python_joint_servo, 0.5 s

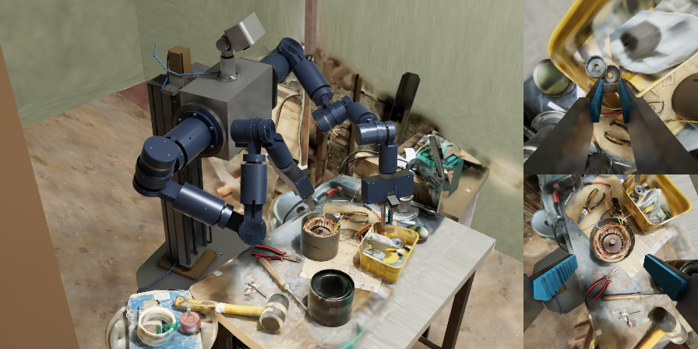R joints 157 -104 48 114 57 -129 -142, 396 -122 222, 24 35 -90, 83 -56 0, 81. L joints -150 -118 138 -42 -28 88 -9, 613 54 92, 15 -15 -98, -69 -72 0, 18. Torso joints 498. Base. Head 5 58. Camera 945 -1456 1295, -38 73 -56, 89 46 0
right.servo_j([2.737, -1.816, 0.831, 1.988, 0.995, -2.256, -2.478])
right.gripper.move(0.081)
left.servo_j([-2.610, -2.057, 2.408, -0.733, -0.481, 1.537, -0.160])
left.gripper.move(0.018)
torso.move(0.498)
base.move(0.000, 0.000, 0.000)
head.move(0.086, 1.012)

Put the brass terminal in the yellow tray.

right.gripper.move(0.080)
left.servo_j([-2.583, -2.069, 2.417, -0.671, -0.465, 1.468, -0.146])
left.gripper.move(0.000)
